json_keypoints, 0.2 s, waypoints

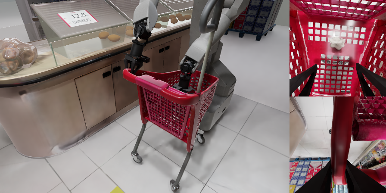R 737 -36 706, 46 1 -89, -3 100 0, 25. L 500 134 491, 17 0 -99, 9 -100 1, 89. Base. Camera 1290 552 1116, -62 -55 -56, -66 75 0
{"right": {"points": [681.9, -37.9, 812.2, 737.8, -58.9, 705.7, 736.5, -13.8, 705.7]}, "left": {"points": [479.4, 133.5, 609.0, 504.8, 79.2, 491.6, 495.2, 187.9, 490.0]}, "base": [0.0, 0.0, 0.000]}

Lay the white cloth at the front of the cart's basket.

{"right": {"points": [683.0, -38.2, 812.6, 738.0, -57.4, 705.8, 737.0, -17.1, 705.7]}, "left": {"points": [484.3, 132.6, 611.8, 509.7, 78.3, 494.4, 500.2, 186.9, 492.8]}, "base": [-0.1, 0.0, 0.000]}
